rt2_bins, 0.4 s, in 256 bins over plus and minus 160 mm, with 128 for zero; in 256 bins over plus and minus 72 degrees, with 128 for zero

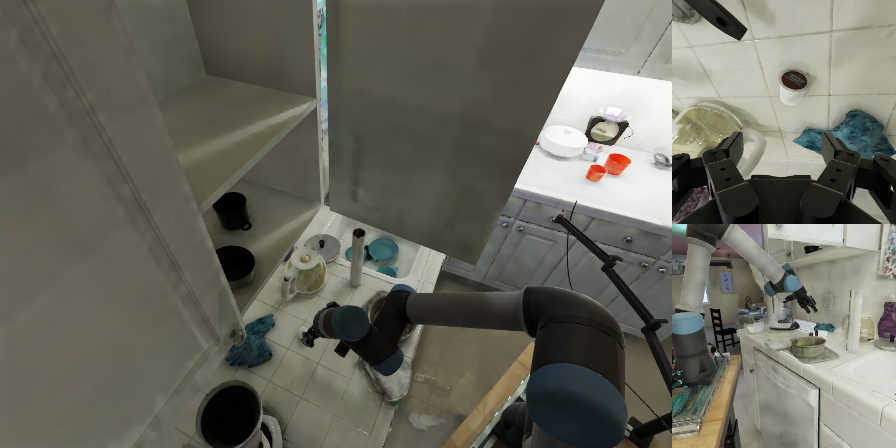R 574 316 165, 55 1 -84, -26 95 -16, 70. Camera 156 572 1096, 54 -44 -72, -63 -77 0

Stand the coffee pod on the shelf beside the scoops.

0 130 128 121 131 129 125 46
